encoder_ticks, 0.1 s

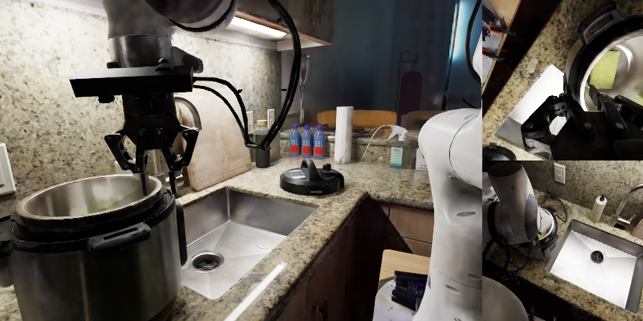R joints 23 -11 3 -128 -1 117 84, 443 208 214, 0 -3 -100, 84 55 -2, 37. Camera 120 518 354, 47 -85 -23, -88 -48 -3
2308,1922,2077,594,2039,3377,3005,37

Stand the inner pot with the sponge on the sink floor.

2301,1929,2080,599,2056,3385,2995,37
